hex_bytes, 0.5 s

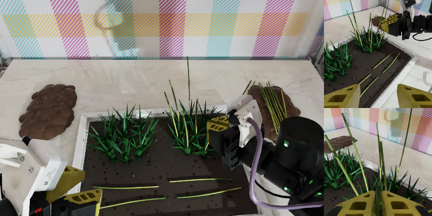R 106 420 341, -61 20 77, 78 -5 63, 5. L -104 335 164, 65 39 65, 73 -10 -68, 39. Camera 585, 0 73 68, 100 0 0

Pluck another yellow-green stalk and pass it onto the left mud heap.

C708056C97F69C37BDFF0800800800800800800929
